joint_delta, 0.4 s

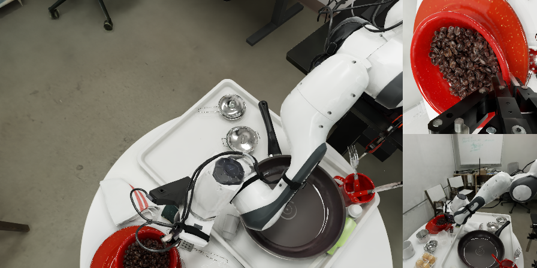R joints -10 86 1 -49 0 168 -90, 856 -132 74, 54 -8 -84, -83 13 -54, 8. Camera 890 32 1025, -31 -33 -89, -73 69 0

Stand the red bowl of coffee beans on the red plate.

R500505498504500500500493
